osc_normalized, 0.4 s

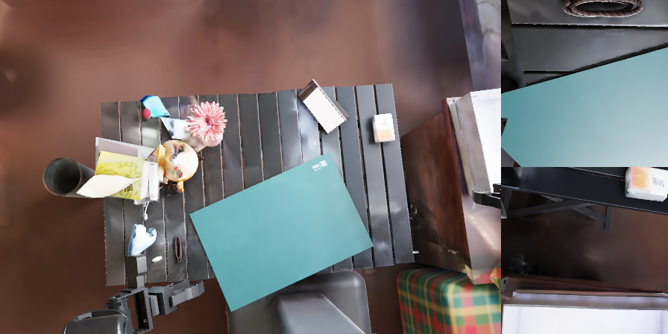R 305 -441 204, 24 11 -96, 11 -99 -8, 48. L 132 299 73, 14 -63 -76, -2 -77 63, 48. Camera 274 139 1257, 13 -2 -99, -9 -100 0

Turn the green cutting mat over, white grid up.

[0.004, -0.002, -0.004, 0.000, 0.000, 0.000, -0.01, -0.101, -0.088, -0.063, -0.401, 0.071, -0.041, -0.17]
